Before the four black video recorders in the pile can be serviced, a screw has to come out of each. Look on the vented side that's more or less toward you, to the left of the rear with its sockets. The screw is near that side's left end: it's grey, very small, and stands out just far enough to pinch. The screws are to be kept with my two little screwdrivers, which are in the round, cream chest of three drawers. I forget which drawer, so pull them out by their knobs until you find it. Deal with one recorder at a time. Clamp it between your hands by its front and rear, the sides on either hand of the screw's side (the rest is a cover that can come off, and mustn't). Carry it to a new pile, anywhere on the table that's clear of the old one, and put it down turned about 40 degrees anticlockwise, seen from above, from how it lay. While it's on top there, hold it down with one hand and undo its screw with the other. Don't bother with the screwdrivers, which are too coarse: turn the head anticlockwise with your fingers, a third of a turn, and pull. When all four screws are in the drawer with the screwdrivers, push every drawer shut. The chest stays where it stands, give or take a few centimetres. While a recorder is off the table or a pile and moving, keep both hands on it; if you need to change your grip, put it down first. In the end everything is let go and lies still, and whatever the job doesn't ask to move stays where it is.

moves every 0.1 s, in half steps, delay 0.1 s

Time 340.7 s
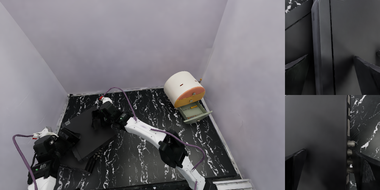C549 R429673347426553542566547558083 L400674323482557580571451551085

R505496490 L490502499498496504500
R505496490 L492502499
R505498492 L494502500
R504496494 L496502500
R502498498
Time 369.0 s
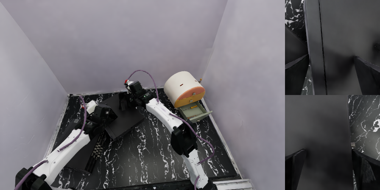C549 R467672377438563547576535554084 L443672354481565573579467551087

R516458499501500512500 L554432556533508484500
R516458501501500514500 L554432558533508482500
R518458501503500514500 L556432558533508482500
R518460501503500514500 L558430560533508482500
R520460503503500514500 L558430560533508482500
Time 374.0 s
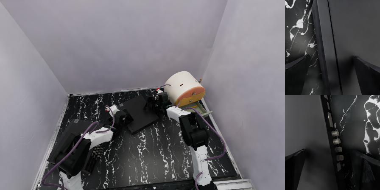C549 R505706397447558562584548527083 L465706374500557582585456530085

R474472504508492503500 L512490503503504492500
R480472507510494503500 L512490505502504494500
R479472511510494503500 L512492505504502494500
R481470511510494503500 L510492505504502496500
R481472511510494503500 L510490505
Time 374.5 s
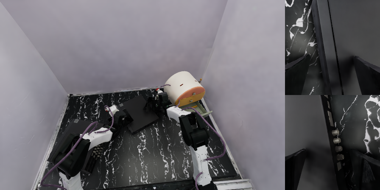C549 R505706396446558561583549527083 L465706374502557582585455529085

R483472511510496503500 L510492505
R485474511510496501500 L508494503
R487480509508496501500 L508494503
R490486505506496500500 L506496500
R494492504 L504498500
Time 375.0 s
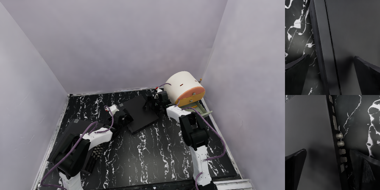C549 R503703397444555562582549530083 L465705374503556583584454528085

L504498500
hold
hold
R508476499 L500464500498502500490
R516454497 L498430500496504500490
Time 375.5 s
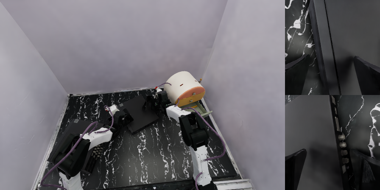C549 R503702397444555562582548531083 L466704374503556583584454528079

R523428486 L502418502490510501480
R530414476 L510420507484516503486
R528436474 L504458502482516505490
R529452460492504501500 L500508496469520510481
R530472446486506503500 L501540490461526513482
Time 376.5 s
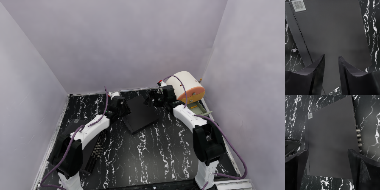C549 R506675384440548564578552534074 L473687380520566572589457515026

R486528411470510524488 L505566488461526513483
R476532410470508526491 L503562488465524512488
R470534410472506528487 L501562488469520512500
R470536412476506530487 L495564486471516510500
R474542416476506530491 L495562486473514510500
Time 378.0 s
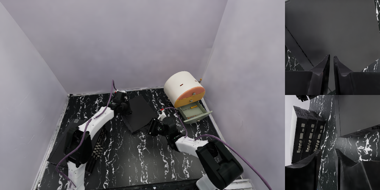C549 R493690343421532553549584522024 L476696379527579555593464507008

R495578492490504503500 L486560493488500505500
R494572496492504501500 L488554495490500505500
R501572492488506499500 L488552495490500505500
R503570492488506497500 L488550495490500505500
R507566492488508497500 L488546495490500503500
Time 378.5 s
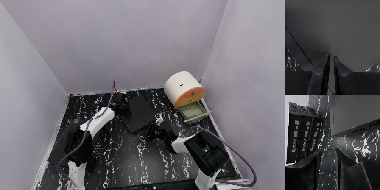C549 R490695343420529552546585524024 L476699379526580554593465507008

R506568494486508497500 L490534493492500503500
R507568492484508495500 L496514496
R509568493484508495500 L500504498
R506566494486508495500 L500504498
R508562495486508495500 L500504498
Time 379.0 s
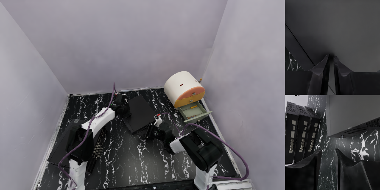C549 R488699344419528552546586524024 L474702379525582551594466508008

R510558495486508495500 L500504498
R512548495486506495500 L500504498
R512546495486506495500 L500504498
R513546493486506495500 L500504498
R514548495486508495500 L500504496
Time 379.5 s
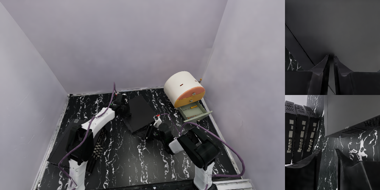C549 R488701344419529552546586524024 L474702379525582551594466508008

R512544495486508495500 L500504496
R513532493490506495500 L500504496
R508516495494502498500 L500504496
R504504496 L500502496
L500504496
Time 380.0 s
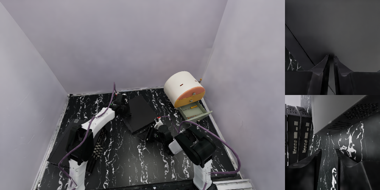C549 R490706343422533553548586518024 L474702379525582551594466508008

L500502498
hold
L500502498
R495504510 L496512494496500502500
R489506519 L495520490492500503500
R489506519 L495520490494500504500
R482500527502500502500 L495520490494500504500
R480492531 L495520488494500504500
R482490529 L495520490494500504500
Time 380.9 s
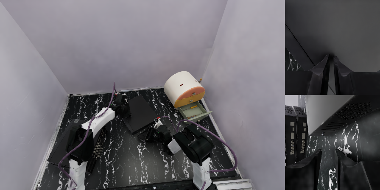C549 R489708345422534552549586517024 L474702379525582551594466508008

R484488529506500504500 L495520490494500504500
R484488527506500504500 L495520490494500504500
R486488525 L495520490494500504500
R484484525506500504500 L495520490494500504500
R486482525506500504500 L495520490494500504500
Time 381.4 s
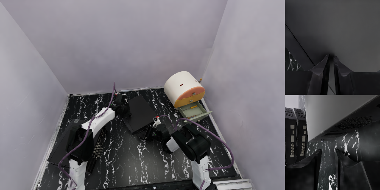C549 R487709347422534553548586517024 L474702379525582551594466508008

R484480525508500505500 L495518490494500504500
R484478527508500505500 L495520490494500504500
R486482523506500502500 L495518490494500504500
R489482521506500502500 L495520490494500504500
R491486517 L495520490494500504500
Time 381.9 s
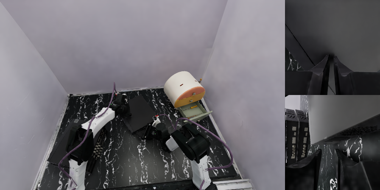C549 R486707348422532553548586518024 L474702379525582551594466508008

R491488515 L495520490494500504500
R491488515 L495518490494500504500
R493488516 L495520490494500504500
R493492514 L495520490494500504500
R498498506 L493518489494500504500
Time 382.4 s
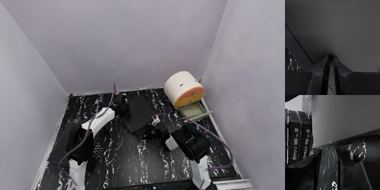C549 R485705350421530554546586520024 L474702379525582551594466508008

R500504502 L493520489494500504500
R502504500 L495520490494500504500
R502504500 L495520490494500504500
L495520490494500504500
L495520490494500504500
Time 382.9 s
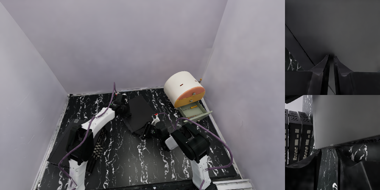C549 R485706350421531553547586519024 L474702379525582551594466508008

L495518490494500504500
L495518490494500504500
R500500502500500500475 L495520490494500504500
R500500502500500500475 L495520490494500504500
R500500502500500500485 L495518490494500504500
L495520490494500502500
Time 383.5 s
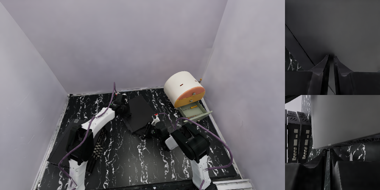C549 R486706350422531553547586519004 L474702379525582551594466508008

L495518490494500502500
L495520490494500502500
L497520490494500502500
L497520490494500502500
L497520488494500502500
L497520488494500502500
L497518490494500502500
L497520490494500502500
L497520490494500502500
L497518488494500502500
L497520488494500502500
L497520488494500502500
L497520490494500502500
L497520488494500502500
L497520488492500501500
R500498500507500492496 L497520488492500501500
R500498500511500483496 L497518488492500501500
R500498500518500469496 L497520488492498501500
R502498500523502457496 L497518488492498501500
R504498500528504448496 L497520488492498501500
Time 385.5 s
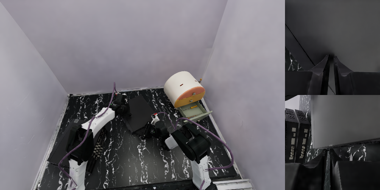C549 R485706350423535553553581524004 L474702379525582551594467507008

R504498500532504444496 L497520488492498501500
R504498500534504442496 L497520488492500501500
R506498498534502442496 L497520486492500501500
R508498499534502442496 L497520486492500501500
R510500499532502442496 L499520484490500501500
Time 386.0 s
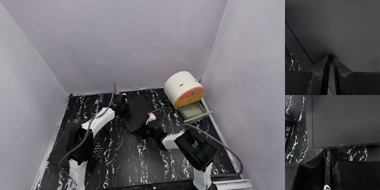C549 R483707350437547562576552538004 L474702380524582552594467507008

R510498497532504442496 L499520484490498499500
R512498497532504442496 L499520484490498499500
R514500495532504442496 L499518486490500499500
R516500495532502442496 L499518484490500499500
R516500495530502442496 L499518484490500499500
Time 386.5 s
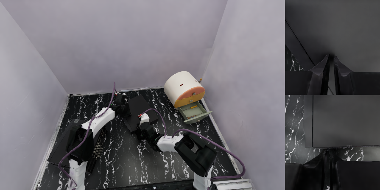C549 R482707350452552571587518545004 L474702380524582553594468508008

R516500495530502442496 L501518484490500499500
R514500497530504442496 L501518484490500499500
R514500497532504442496 L499518484490500499500
R514500497532504442496 L499518486490498499500
R514500497532504442496 L499518486492498499500
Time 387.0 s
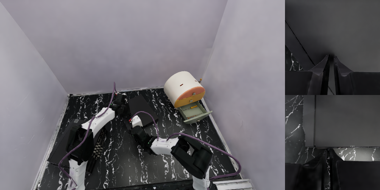C549 R482708349468551580587482546004 L474702380524582553594467507008

R514500499532504442496 L501518484492500499500
R514500499532504442496 L499518484490500499500
R514500499532504442496 L499520484490498499500
R514498499532504444496 L499520484490498499500
R514498501532504444496 L499520484490500499500
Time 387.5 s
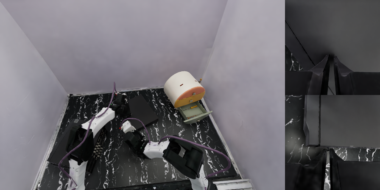C549 R482709349483543589574447540004 L474702380524582553594467507008

R514498501534502446496 L499520484490498499500
R514498501534504446496 L499520484490498499500
R512498503534504446496 L499520482490500499500
R512498503532504446496 L499520484490498499500
R512498503532504446496 L499520484490498499500
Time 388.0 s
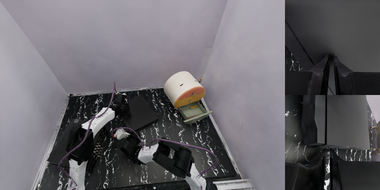C549 R482710349493530595555421529004 L474702380524582553594467507008

R512496501523502461496 L499520482490500499500
R510496499514502477496 L499520482490498499500
R512496495507502488496 L499520484490498499500
R515496491504502494496 L499520482490498499500
R519496485 L497520484490498499500
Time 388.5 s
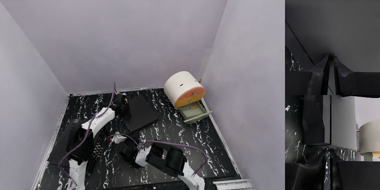C549 R482711349496523597541411522004 L474702380524582553594467507008

R521496481 L497520484490498499500
R525496480 L497520484490498499500
R528494478 L499520482490500499500
R530488476 L499520482490500499500
R530480476502506496496 L499520482490500499500
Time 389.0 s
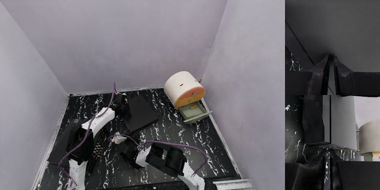C549 R483711348496522597542412522004 L474702380524582553594467507008

R528462478500504496496 L499520482490500499500
R527446482 L499520482490500499500
R525454482 L499520482490500499500
R525470484500504496496 L499520482490500499500
R527494482499504492496 L499520482490500499500
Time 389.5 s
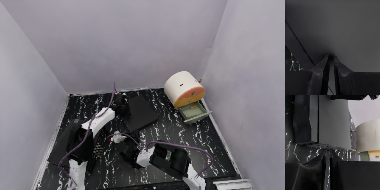C549 R482703348495520598545413520004 L474702380524582553594467507008

R529506482497504490496 L499520482490500499500
R529506482497504490496 L499520482490500499500
R529506482497504490496 L499520482490500499500
R525504486499504492496 L499520482490500499500
R515496489 L499520482490500499500
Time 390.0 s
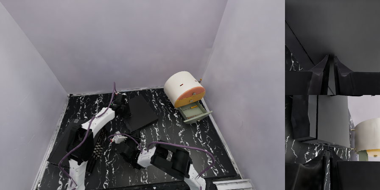C549 R486705346497522598540411521004 L474702380524582553594467507008

R506492496 L499520482490500499500
R502494498 L499520482490500499500
L499520482490500499500
L499520482490500499500
L499520482490500499500
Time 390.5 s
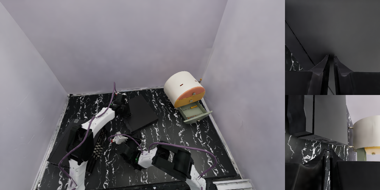C549 R486703346498521598541411520004 L474702380524582553594467507008

L499520482490500499500
L499520482490500499500
R527496510492496499496 L497504482492500499500
R553490520486492499496 L495486482494500500500
R576484529480486499496 L493472481
R558480534484488503496 L493470483
R556486536482486501496 L491454485498500500500
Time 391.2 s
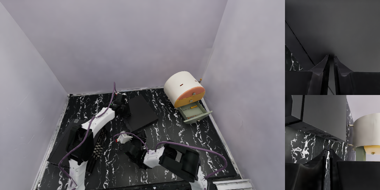C549 R497700347497527596541412526004 L474702380524582552594468508008

R552496532478480497496 L491438487
R566502529472476492496 L489422489504500498500
R552500526476480492496 L492420493506500496500
R550494527478478495496 L496420502510498495500
R548500525476474492496 L498420504511498493500
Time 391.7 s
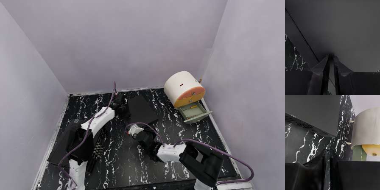C549 R510696353490537592541417538004 L472703377522585547595471508008

R564504526471472490496 L498420506513498493500
R553504524476478492496 L499420510515498491500
R551500523476476492496 L499420510515498491500
R549506519474472492496 L499420510515498491500
R561506522470470492496 L501422514515498491500
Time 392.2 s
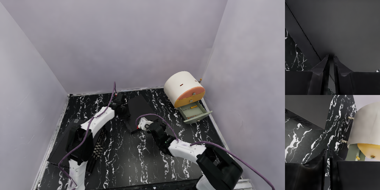C549 R521694357484547587536421550004 L472702375521587545596472509008

R553502520476476492496 L502424522519498491500
R547498519476474494496 L506432526519498491500
R541492523476470496496 L506454522515498491500
R550482531476468498496 L509480515508498495500
R542472533484474501496 L507502511
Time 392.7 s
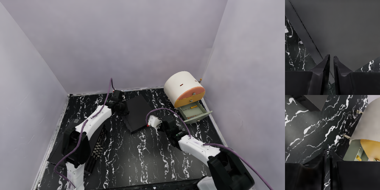C549 R540694360482562576532430564004 L471691377523582552595469507008

R538470531486470501496 L486494493502500498531
R536474529482468501496 L468478476502502498531
R550472533478466501496 L449464460502502498523
R542476531484474501496 L452464463
R540488529480470501496 L450462467504506500507
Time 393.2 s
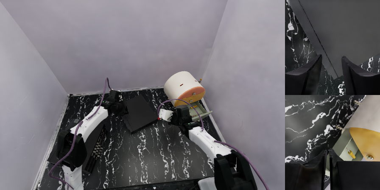C549 R552687366477567571528435570004 L465686374524581554594466509039

R541504523474468500496 L446476462502508502507
R554500528470466502496 L435488453498510504505
R546496525478474502496 L446498462496508504500
R541498519480472505496 L444490466498510504506
R535504516476470504496 L440494464498514504506
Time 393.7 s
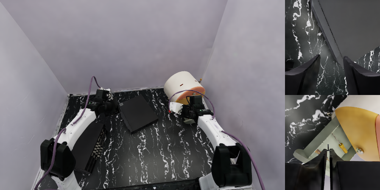C549 R564684370474575560521443580004 L454677370525577558593465506047

R546502525474468506496 L429498453496516504505
R543502523480474507496 L441504458494512504500
R533514512481476507496 L443498458496514504506
R516524505481476509496 L445500456496516504506
R515524517483476509496 L433502451494518504500
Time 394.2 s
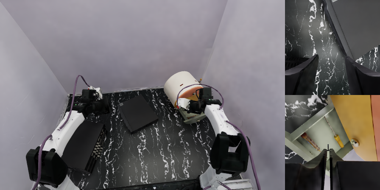C549 R574684373470582548512453588004 L440671366527575561594465501056

R511520519487480509496 L445508458494514502500
R507530517491484509496 L447506454494514502506
R497538514493486510496 L449512448494516502506
R489544519495486512496 L440512442494516502500
R491538519495488512496 L451514451494512502500
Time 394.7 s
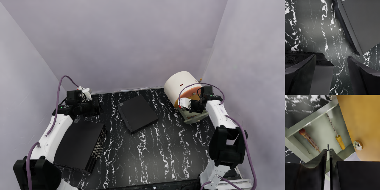C549 R576688375468585542508458590004 L427667361528573562594466498062

R486538523499490512496 L456516447494512502505
R484536525501490510496 L458520443494514500505
R482540529503490510496 L444526432494514500500
R482540523501492510496 L456526445492510499500
R483546519499492510496 L462526443494512500505
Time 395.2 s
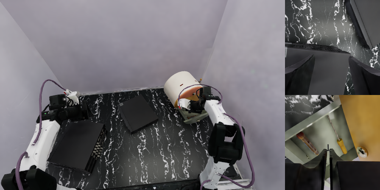C549 R577692377468585542508458591004 L413665353526571565595468497066

R479548515499492510496 L466528442496512500505
R477548516499492510496 L455534429496512498500
R477546512497492510496 L462530439494508498500
R479538511497492510496 L466526444496510498505
R483532509497494510496 L468528442496514496505
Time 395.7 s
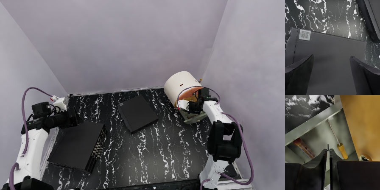C549 R576695378468585542507458590004 L402664344524569568596471496074

R485528507497494512496 L457534431496512496500
R486528505497494512496 L466532442494510496500
R484528503495494512496 L472530444496512496500
R486526503495494510496 L474528444496514494500
R490516501497496508496 L460530433497514492500
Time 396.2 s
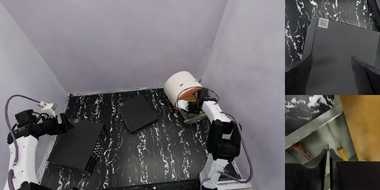C549 R575699379465584541507459591004 L391664336522568570596474495075

R494502502502496504496 L472530444495510492500
R496494502504498502514 L480528446497514492509
R500494502502498500511 L485526451499516490509
R502494500502500500510 L481524451499514490507
R504492500 L479524454499512490500
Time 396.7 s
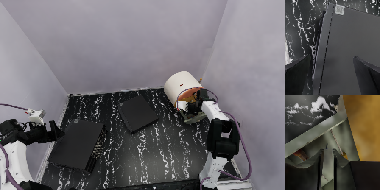C549 R573700379462583540507460591015 L379665326519567571597476497084

R502494500 L492522467499514488500
R504484498 L505520482499514486500
R504478496 L513518493499512486500
R506472494 L520518499497510486500
R507468492 L520518501497510486500
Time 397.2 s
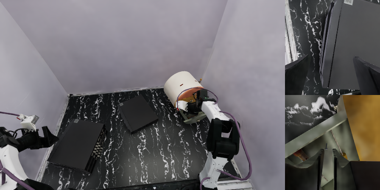C549 R573700379462584540507460591015 L376666322520567572597477494084

R509462493 L520518501497508486500
R509454493 L520518499497508484500
R510448495 L518516501497506486500
R510448499 L514512499497504490500
R510452503506500498500 L508506499498502494500
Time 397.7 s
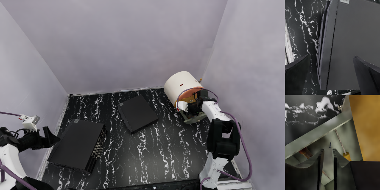C549 R573699377462584538506462592015 L378668322525566570596472492084

R510458505506500498500 L506502498
R508462505
R508464505
R508466505
R508468505
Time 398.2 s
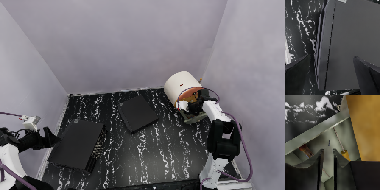C549 R574696377462584538506461592015 L378668322527566570595471491084

R506476502
R502488500
hold
R498506500
R500506500
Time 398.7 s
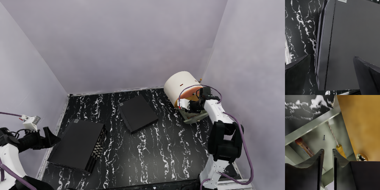C549 R575693378462583540506459591015 L378668322527566570595471491084

R500506500
R500506500
R500506500
R500506500
R500506500
R500506500
R500506500
R495474486498502502500
R492442471498506504500
R469428458497510510505
R449416450499516514505
R447430458499516514500
R429462453493518518506
